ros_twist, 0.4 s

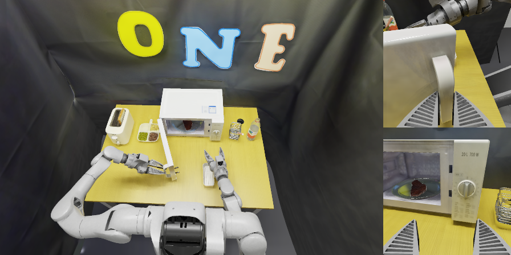R 506 -137 126, 92 19 -36, 20 -98 1, 94. L 344 165 156, -3 -82 -57, -100 3 0, 23. Camera -111 -39 1319, 55 3 -83, 4 -100 -2

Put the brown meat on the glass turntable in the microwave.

right_twist: {linear: {x: -0.073, y: -0.080, z: 0.026}, angular: {x: 0.00, y: 0.02, z: -0.04}}
right_gripper: {position: 0.096}
left_twist: {linear: {x: 0.000, y: 0.000, z: 0.000}, angular: {x: 0.00, y: 0.00, z: 0.00}}
left_gripper: {position: 0.000}
